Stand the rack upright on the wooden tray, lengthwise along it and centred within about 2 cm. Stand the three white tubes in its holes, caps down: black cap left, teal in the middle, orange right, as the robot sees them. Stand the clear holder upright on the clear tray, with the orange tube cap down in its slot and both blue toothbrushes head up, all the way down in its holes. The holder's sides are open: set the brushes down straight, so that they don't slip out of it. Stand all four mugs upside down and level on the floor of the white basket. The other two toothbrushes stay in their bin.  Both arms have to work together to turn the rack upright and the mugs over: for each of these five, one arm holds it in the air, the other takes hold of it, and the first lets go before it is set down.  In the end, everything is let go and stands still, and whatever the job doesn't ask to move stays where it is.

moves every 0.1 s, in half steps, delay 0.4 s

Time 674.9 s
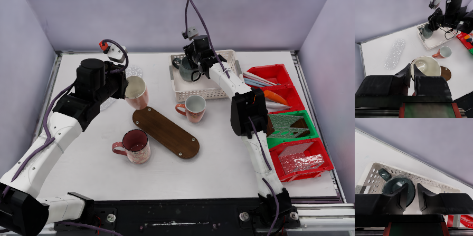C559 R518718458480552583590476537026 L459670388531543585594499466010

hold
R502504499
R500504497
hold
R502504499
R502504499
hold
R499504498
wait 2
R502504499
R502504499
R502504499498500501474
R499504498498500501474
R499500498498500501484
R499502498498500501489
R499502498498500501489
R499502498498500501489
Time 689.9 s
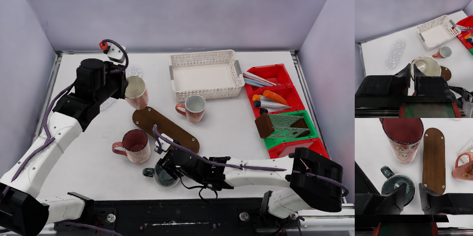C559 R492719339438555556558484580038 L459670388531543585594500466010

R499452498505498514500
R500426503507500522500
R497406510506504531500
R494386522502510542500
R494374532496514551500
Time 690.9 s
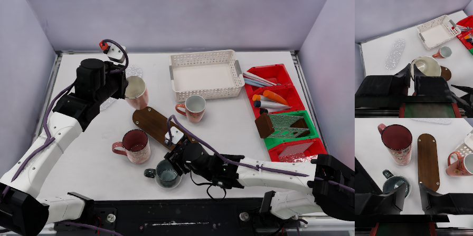C559 R497710341436550558564492577038 L459670388531543585594500466010

R462376582489520571500 L533504533494494469491
R458372590493518573500 L548506546491492456491
R459368595497518575500 L559504553490492447491
R460376569503510563500 L549494541494494456491
R461380545512504551500 L538478529499498466491
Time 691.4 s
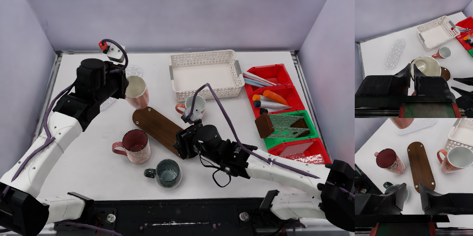C559 R501702353438544564577521560038 L460670389531542585595495468010

R467376553513504553500 L542470528500498464491
R476370571512508559500 L552470538499496456491
R480374576513508556500 L550478539497496457491
R492370585514510557500 L553488540495496454491
R492364582515508559500 L556488537493498452491
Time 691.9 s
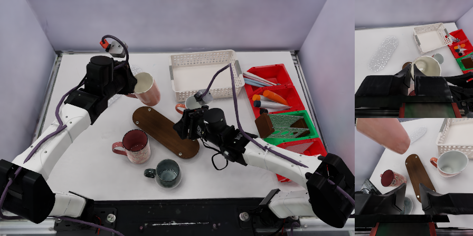C559 R499697363437538568577543547038 L466674394533543584594476475010

R486370564519504551500 L548478529497500460491
R487372558521504547500 L546476527498500464491
R495372559521504547500 L548474526496500462491
R505366572520504553500 L553474533497500457491
R516366583520508553500 L554478534496500455491
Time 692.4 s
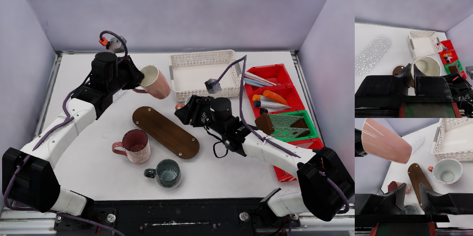C559 R502693375439531573572559536038 L471675400537540584589458481010

R527364585521508554500 L556484533493500455491
R526362576524504555500 L556482533492500453491
R530360575524504555500 L557476535492500450491
R535360572527502552500 L556474533494500449491
R543362573529502551500 L554476531492500450491
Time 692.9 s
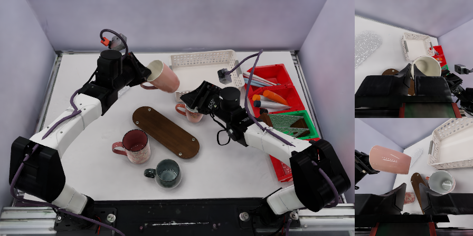C559 R508687389442523578562574525038 L478677405540537584580441488010

R548364569529502548500 L553476530492502450491
R529372548530498540500 L545474523495502461491
R529378548532498536500 L544474521495502461491
R533382553534496534500 L544472521494502459491
R543388565532498536500 L550474525493504455491
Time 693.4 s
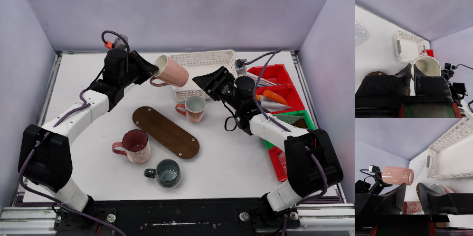C559 R518681403445512583545588517038 L484678411545534583565424496010

R535394552532498528500 L544476521496504462491
R535400552534498527500 L544480521494504459491
R527402552535496526500 L545480523491504456491
R525406556535496526500 L545478523491504456491
R515416552534498524500 L551482527488504449491
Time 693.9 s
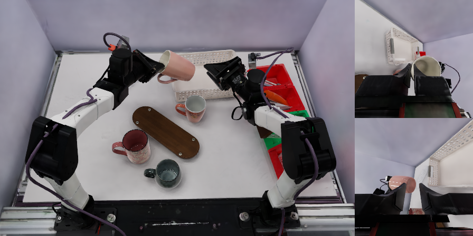C559 R527678413448504585532594515038 L488679414548531582553415501010

R503416543534498522500 L554484527486504445491
R490408526537496515500 L547478522489504453491
R477404515536496510500 L543478520489504453491
R470402503536496508500 L541474517490506455491
R464402502535496506500 L539470518491506456491
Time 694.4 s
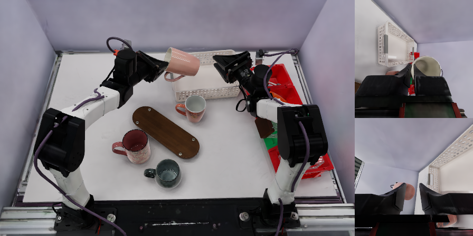C559 R534680425450498587519597513038 L494681419552528581533406511010

R466408501534496504500 L534472514495506464491
R477414503532500506500 L531476511494506466491
R485414504531502504500 L530476507496506468491
R486414505531502504500 L532478508496506468491
R485414504531500504500 L532480508495506471491
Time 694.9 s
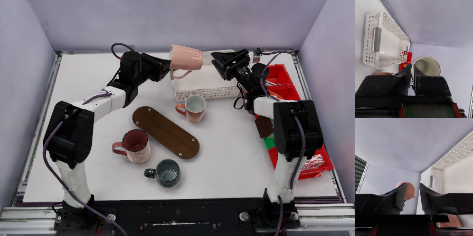C559 R531679426449495586516597516038 L498683422556524579516403519010

R484414502531500504500 L529480508495506474491
R487416503531500504500 L526478508495506474491
R488416501531500504500 L524474505499506478491
R490416503531500504500 L521472504502506483491
R490416503531500504500 L520474503505508486491
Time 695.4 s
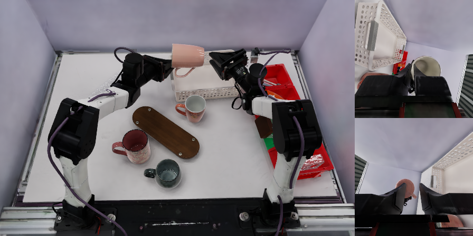C559 R530679426449494586516597516038 L500684424558522579502403525010

R491422502528500504500 L518474501504508489491
R494440499522500503500 L518476501504508489491
R498466497514502502500 L517478499503506490491
R500480497508502501500 L514480499504506492491
R500490497 L510486497504504495491
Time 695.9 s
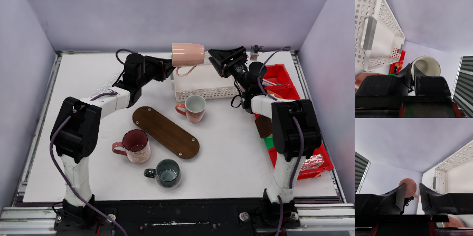C559 R529674427448489585515597521038 L501684425559521578497404527010

R500494497 L506492498
hold
L498504501
L497504502
L497504502
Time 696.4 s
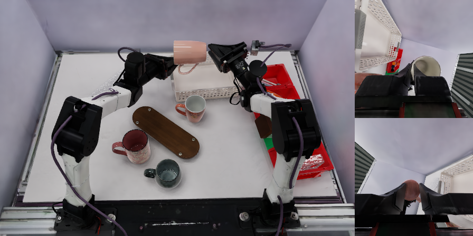C559 R528668427449482584514595529038 L503680425562516577494403525010

L498504501
hold
hold
L497502502
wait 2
R500504500
R500508500
R500508500
R500508500
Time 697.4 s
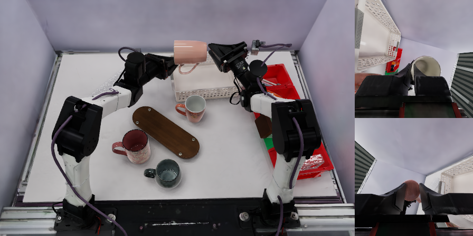C559 R528667427449481584514594530038 L503680425562516576494403525010

R500508500
R500506500
R500504500
R500506500499500498540
R500504500500500500540
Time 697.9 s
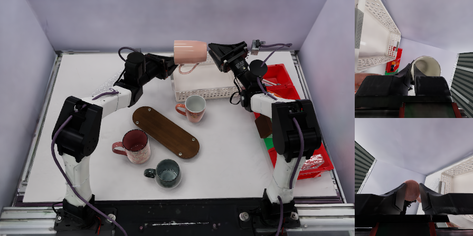C559 R528668427449481584514594529038 L503680425562516576494403525010

R500504500500500500540
R500504500500500500515
R500504500500500500511
hold
hold
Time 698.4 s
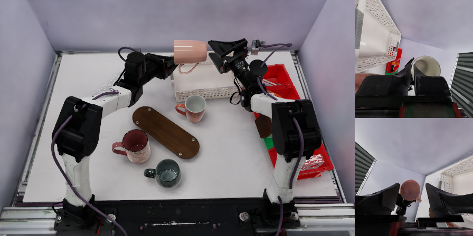C559 R528668427449482584514595529081 L503680425562516577494403525010

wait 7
R497500500500498500500
R492500496498496501500
R485502494497494502500
R474502490497490502500
R465502487495488504500
R461502485495488504500
R463502485495488504500
R470502488495490504500
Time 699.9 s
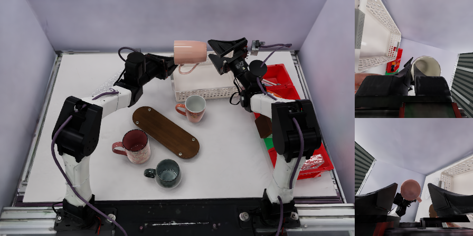C559 R527668426449482584514595529091 L503681425562516577494403525010

R478502491495492504500
R482502493495492504500
R481502492495492504500
R478502491497492502500
R481502492497492502500
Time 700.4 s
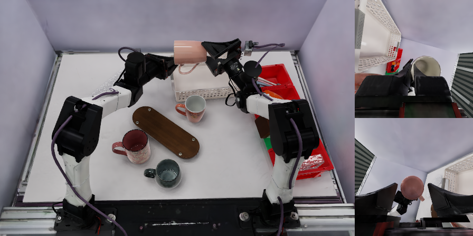C559 R522668424445482582512595529091 L503681425562516577494403525010

R482502493496494501500
R485502494496494501500
R489502496496494501500
R490502497496494501500
R493502498496496501500
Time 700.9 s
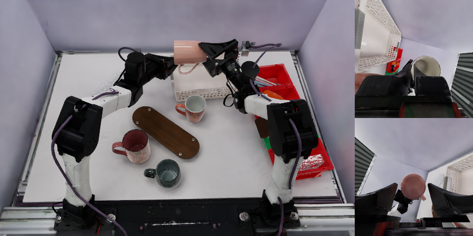C559 R519668423444482581511595529091 L503681425562516577494403525010

R494502499497496502500
R494502499496496501500
R494502499496496501500
R494502499
hold
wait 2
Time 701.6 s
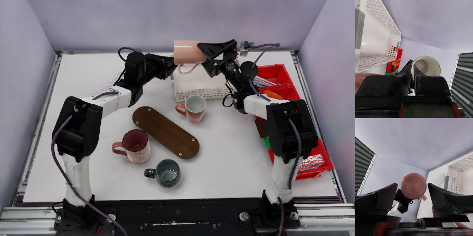C559 R518668422443482580511595529091 L503681425562516577494403525010

R501494502
R501494502
R501492502
R501492502
R501494502
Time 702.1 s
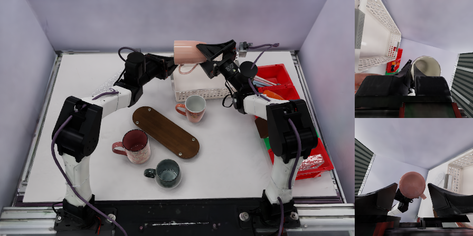C559 R517669422442484580510596527091 L503681425562516577494403525010

hold
hold
hold
R501500502501500502460
R501500502501500502460
